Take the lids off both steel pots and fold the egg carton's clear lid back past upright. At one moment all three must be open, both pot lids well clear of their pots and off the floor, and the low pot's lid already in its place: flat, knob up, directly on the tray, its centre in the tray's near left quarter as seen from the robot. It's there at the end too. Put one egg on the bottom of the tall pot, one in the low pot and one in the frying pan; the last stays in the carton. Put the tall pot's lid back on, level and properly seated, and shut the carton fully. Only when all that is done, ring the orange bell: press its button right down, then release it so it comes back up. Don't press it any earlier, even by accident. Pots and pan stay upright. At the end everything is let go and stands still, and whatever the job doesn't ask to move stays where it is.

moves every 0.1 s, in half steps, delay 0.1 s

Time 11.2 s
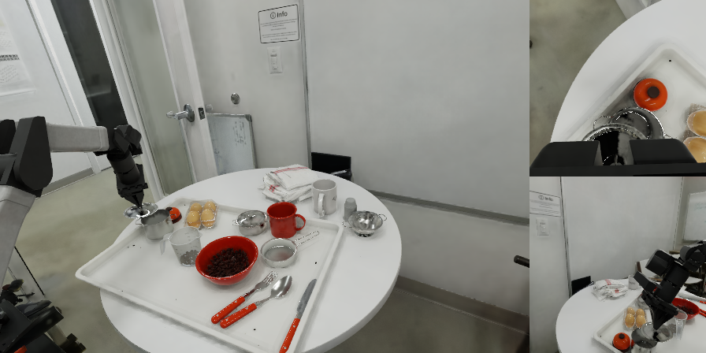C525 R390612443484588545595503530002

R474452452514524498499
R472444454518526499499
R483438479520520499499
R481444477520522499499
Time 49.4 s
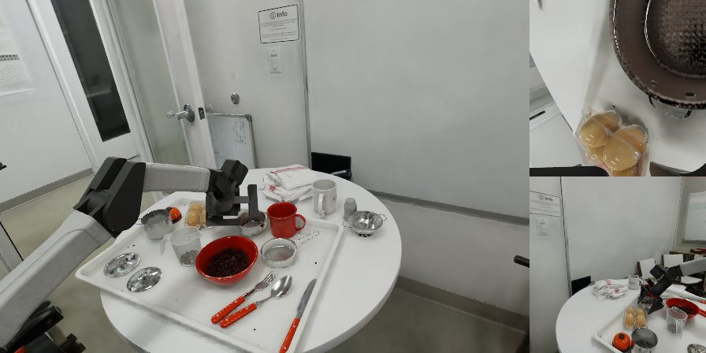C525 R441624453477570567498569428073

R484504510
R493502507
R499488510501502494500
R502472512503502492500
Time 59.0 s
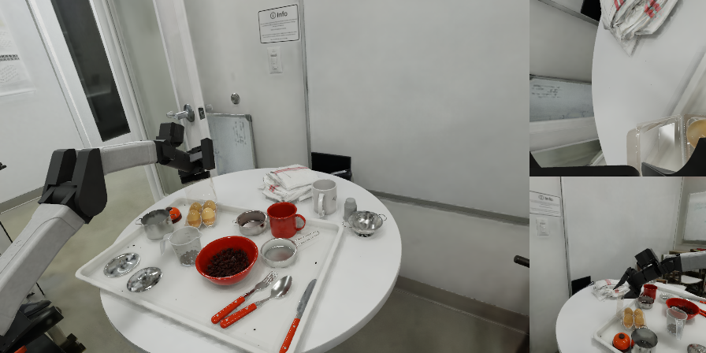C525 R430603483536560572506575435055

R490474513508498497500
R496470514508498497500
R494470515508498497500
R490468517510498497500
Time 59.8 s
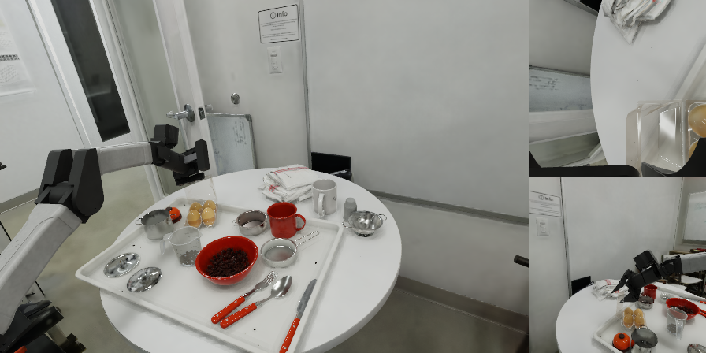C525 R426603484534560572507575434055

R507470511510500497500
R509470511510500497500
R507470511510500497500
R507472509508500499500
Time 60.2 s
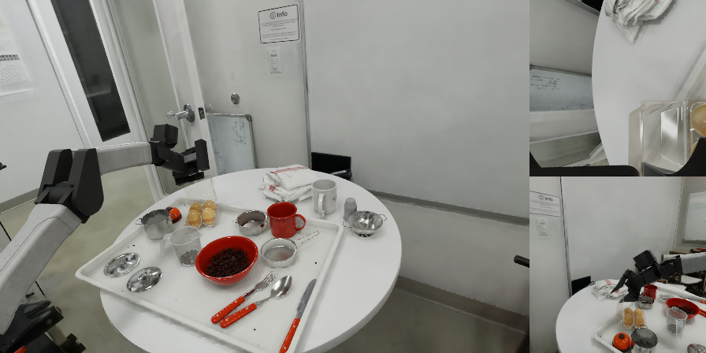C525 R426602485535558573508576436055

R505478507506500499500
R505480505
R503480505
R501482504
R499482504
R499482504
R501484504
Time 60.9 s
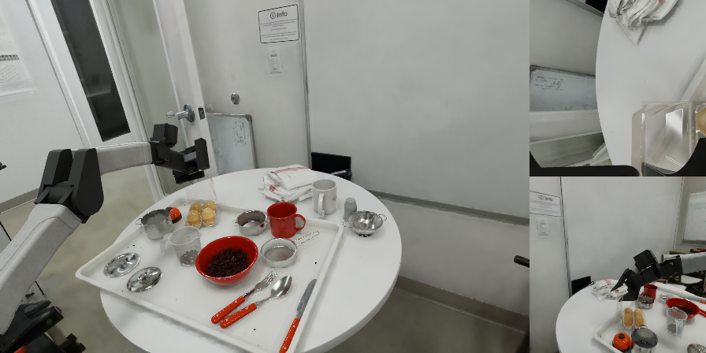C525 R426601486535557574508577437055

R500486502
R500492500
hold
hold
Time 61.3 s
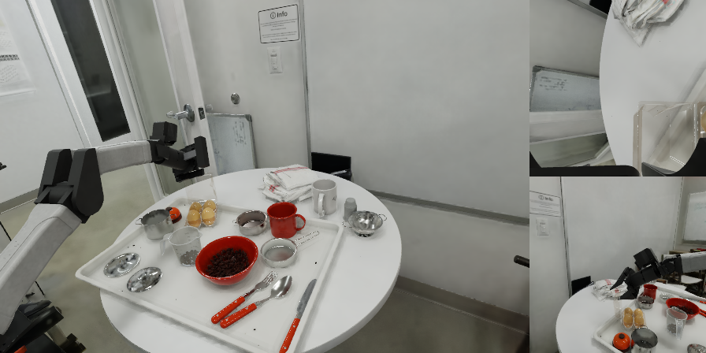C525 R427600486535556575508578438055

hold
R519500493498504500507
R540500487498506500507
R551500485498508500512
R561500482500510500507
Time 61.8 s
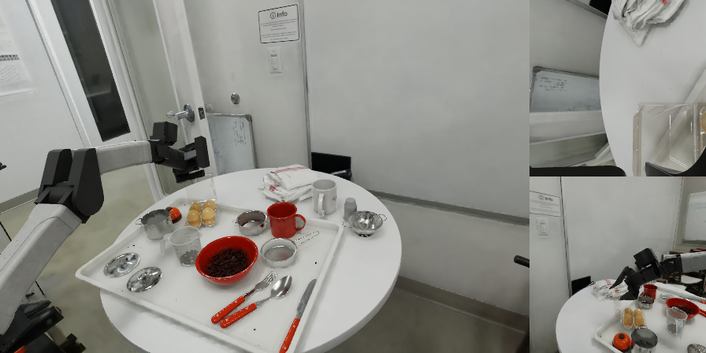C525 R428600486536556575508578438065

R559496480500510500509
R547496480500508500500
R527490480
R511486479
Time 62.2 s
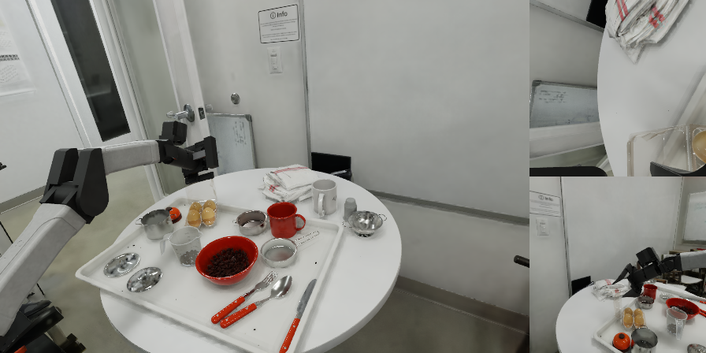C525 R437599483539556573505578438074

R505480480502500498500
R507476481
R507476479504500499500
R511478479
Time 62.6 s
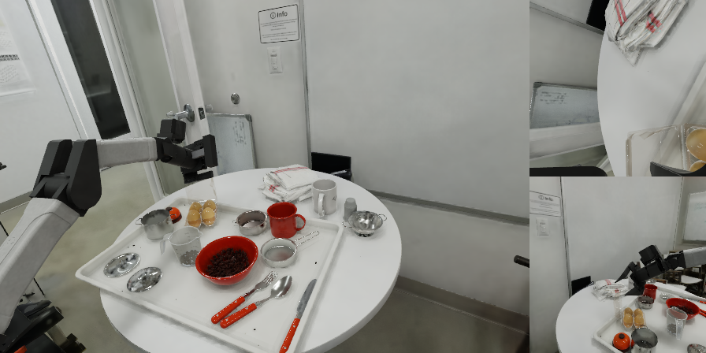C525 R436596481540555573505579438074

R512482473504500499500
R512484471
R511492465
R511492465
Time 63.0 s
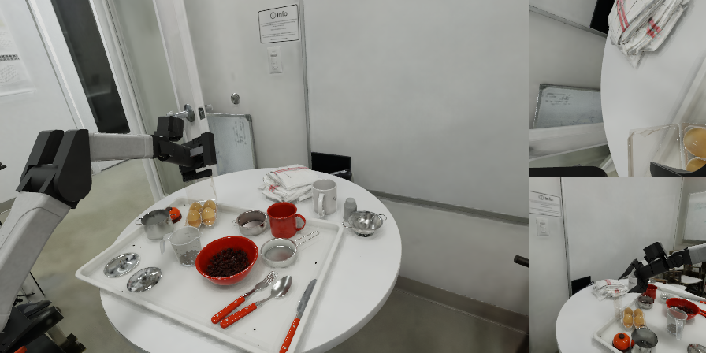C525 R437593477540554574504580440074

R510496461
R508498459
R500506454491492491500
R495514451482486485500
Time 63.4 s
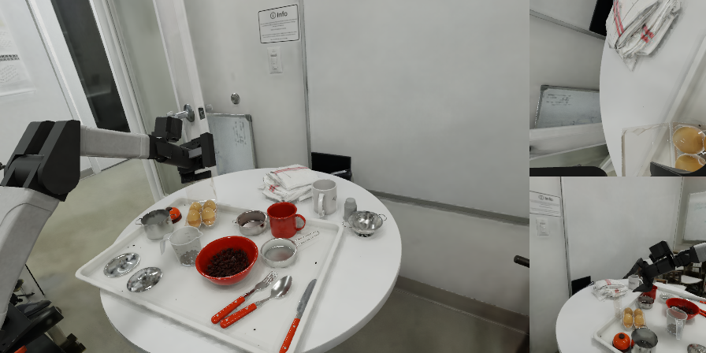C525 R438592470540554574505579439074

R484524457475478478500
R475534464467472475500
R471546464461470472493
R469560459455468473493
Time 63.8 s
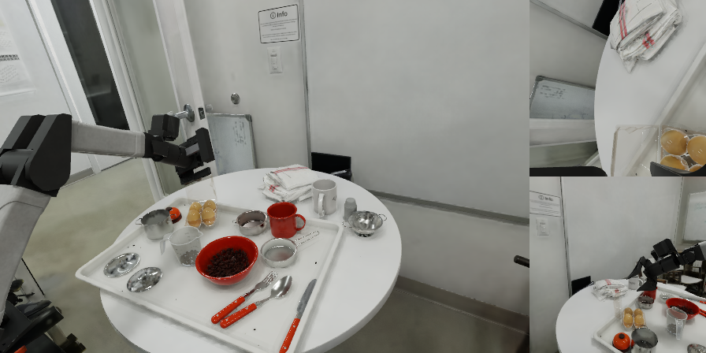C525 R437592467540555573520572434069

R463562458451468473500
R461560458451468473500
R463556460452468471494
R469558461452470471500
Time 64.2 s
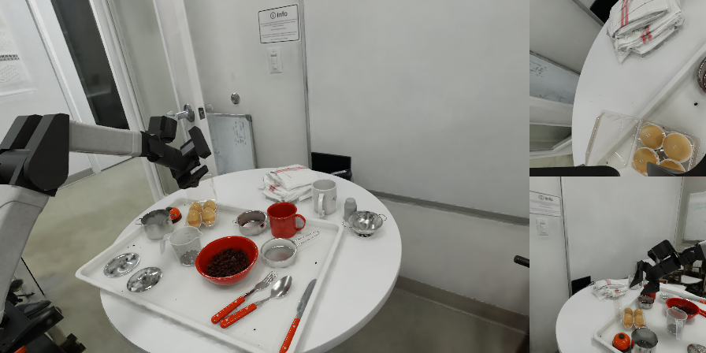C525 R431597463536562569540557428064

R476562458450472469500
R478570454448472468500
R479582451444474468495
R481592449444476470495
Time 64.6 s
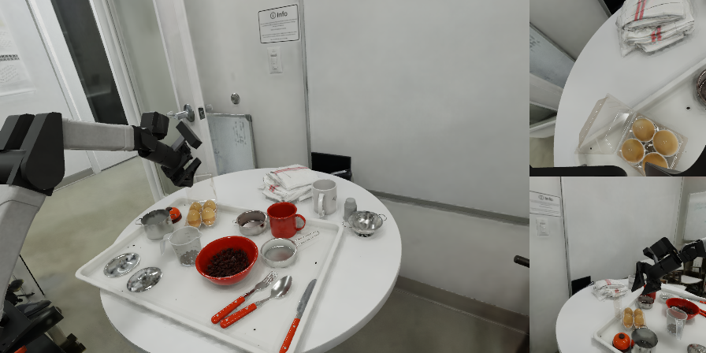C525 R427597461536566566558539428058

R486592454451482477500
R488598454452484481500
R492598454454486483500
R494592457456488484500
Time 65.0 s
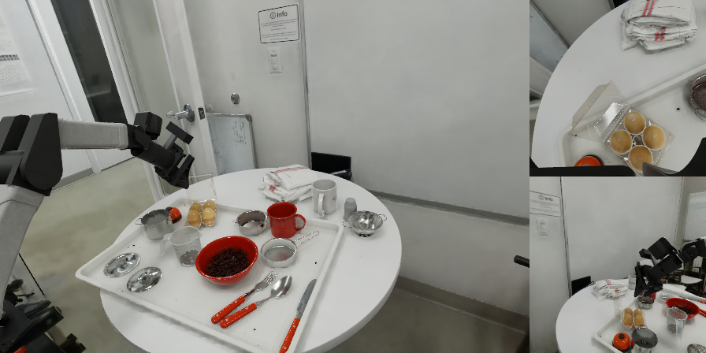C525 R425600459538570561568524430058

R491586460460488484500
R491582462462488485500
R493582463462488485500
R495580463463490487500
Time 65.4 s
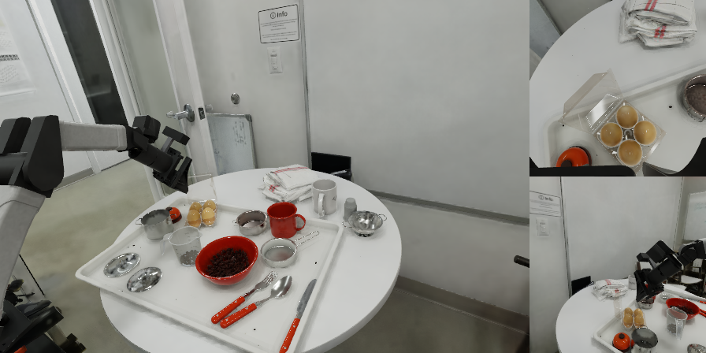C525 R423602457539572557573513433058

R497578465467494489500
R499572467471498494500
R500568472474498496500
R500566474476500497500
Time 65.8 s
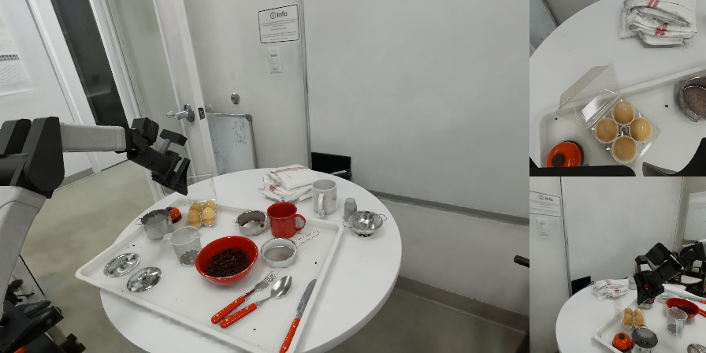C525 R423604456540573555575508435058

R498566473476500497500
R498566473478500497500
R496562473480500499500
R497544479484500500500
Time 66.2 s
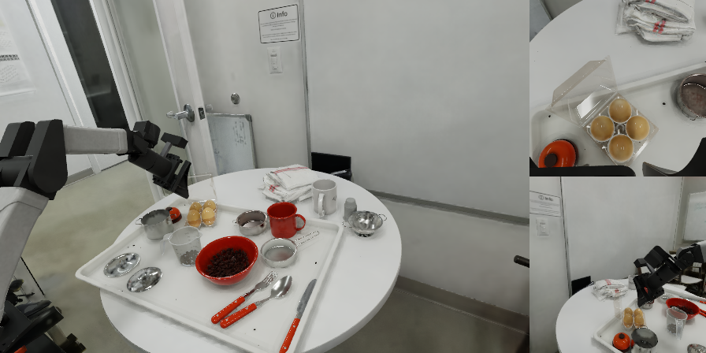C525 R423609454541576550575503434058

R498522486492500501500
R501506496
R502494502
R501494504
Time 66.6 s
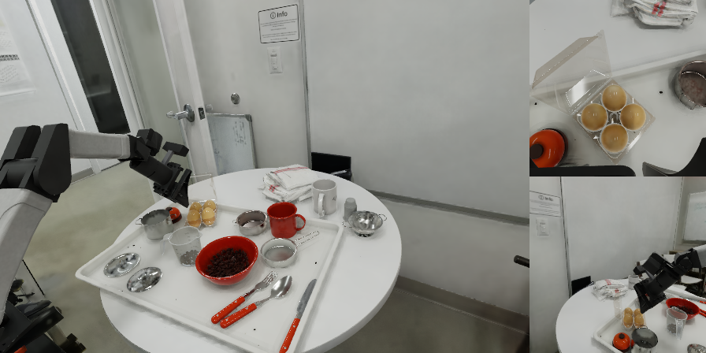C525 R423613452541578546575500434058

R501494504
R501494504
R501494504
R501494504
R501494504
R501494504
R501494504
R501494504
R501494504
R499494504
R499496504
R500496502
R500496502
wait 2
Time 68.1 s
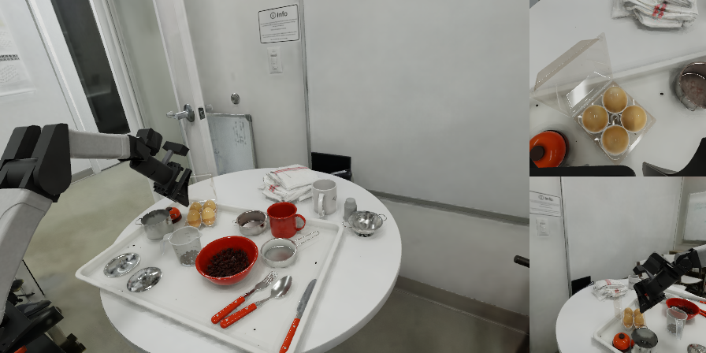C525 R423613452541578547575500434058

hold
R509512509
R519524523504502499500
R525538536
R528548542506502499500
R529558536
R524548519
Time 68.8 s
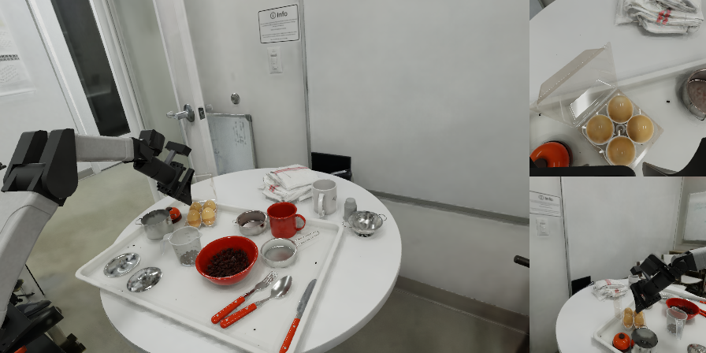C525 R425616457542576550575502434058

R518542513
R513536510
R511536510498498500500
R509538509
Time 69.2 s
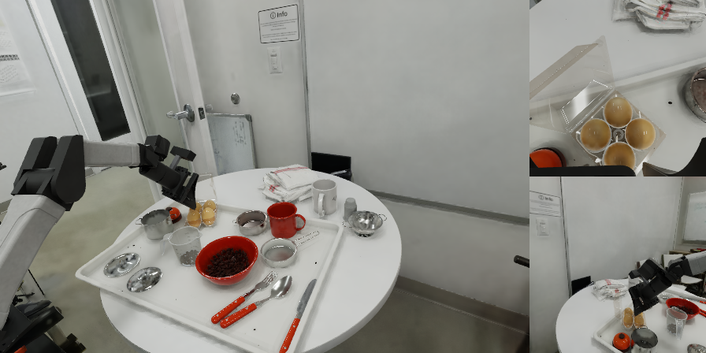C525 R426619458542576550575502433058

R510544503
R508544501494500501500
R508542501
R508542499494500501500
